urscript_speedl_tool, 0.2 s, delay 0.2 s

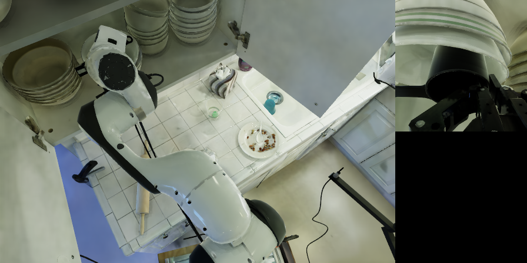R -313 589 539, -46 61 65, -81 0 -58, 6. Camera 1201, 0 89 45, 100 0 0

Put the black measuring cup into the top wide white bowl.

speedl(in_tool([0.019, 0.003, 0.015, 0.01, 0.07, 0.00]), a=5)
rq_move(254)
